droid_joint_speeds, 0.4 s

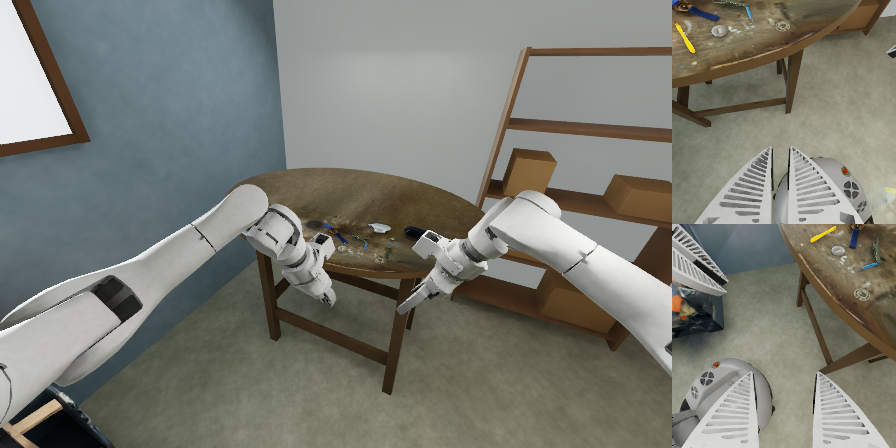R joints -37 -48 -32 -110 11 -76 54, 425 -175 67, 28 36 -89, 77 -63 -1, 77. L joints 25 32 44 -96 -92 79 42, 438 46 49, 35 -27 -90, -58 -82 2, 20. Base. Camera -108 25 609, 87 0 -50, 1 -100 1

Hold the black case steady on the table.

[0.22, -0.06, -0.21, -0.03, 0.00, -0.02, 0.13, 0.37, -0.85, -0.43, 1.04, 0.52, -1.33, -0.47, 0.94, 1.00, 0.000, 0.000, 0.000]
